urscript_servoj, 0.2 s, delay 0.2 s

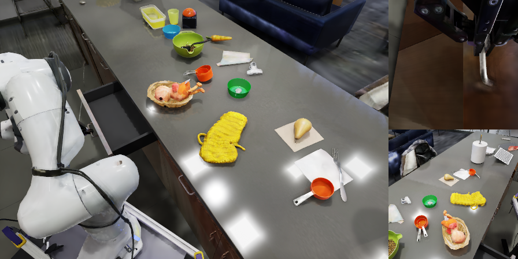R joints 61 52 17 -103 -73 105 65, 299 477 -104, 72 -38 -57, 51 -26 82, 9. Camera -54 -322 781, 55 30 -78, 48 -87 0
servoj([1.0634, 0.9118, 0.3034, -1.7925, -1.2741, 1.8345, 1.1357])
rq_move(230)

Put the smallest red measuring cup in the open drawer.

servoj([1.0641, 0.9096, 0.3021, -1.7982, -1.2793, 1.8389, 1.1365])
rq_move(144)
